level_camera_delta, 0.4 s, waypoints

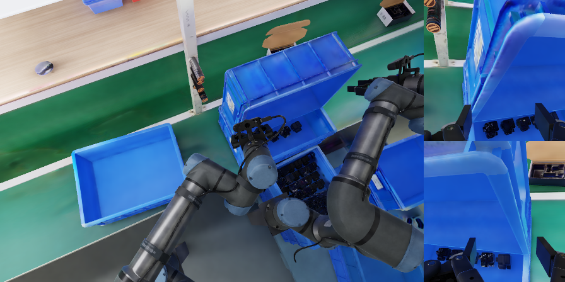R 556 833 507, -52 72 45, 81 26 52, 66. L 135 828 327, 2 72 69, 94 -26 24, 66. Camera 1270, 0 95 32, 100 0 0

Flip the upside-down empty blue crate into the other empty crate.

R499535505508510486493 L496538503495490516493
